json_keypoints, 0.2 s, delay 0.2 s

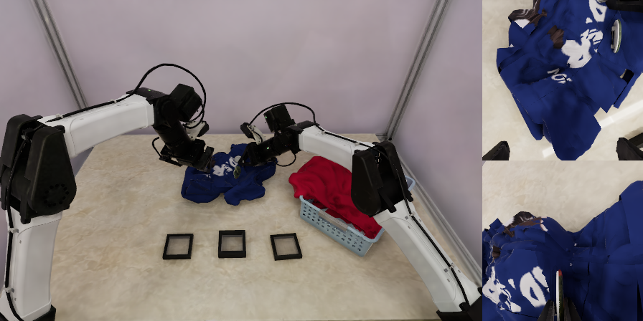R 523 7 60, 25 72 -64, 64 -62 -46, 8. L 415 142 138, 28 -21 -94, -41 -91 8, 82. Camera -174 15 648, 77 0 -64, 0 -100 0
{"right": {"points": [493.0, -79.4, 137.0, 514.0, 16.0, 66.0, 531.5, -1.1, 53.5]}, "left": {"points": [381.5, 167.7, 250.3, 394.4, 96.0, 142.1, 436.4, 188.9, 133.9]}}

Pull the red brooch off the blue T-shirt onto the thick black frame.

{"right": {"points": [492.6, -80.1, 135.4, 515.5, 12.7, 62.2, 528.1, 0.2, 53.0]}, "left": {"points": [440.8, 157.2, 217.5, 454.5, 77.3, 115.4, 512.6, 160.6, 108.8]}}
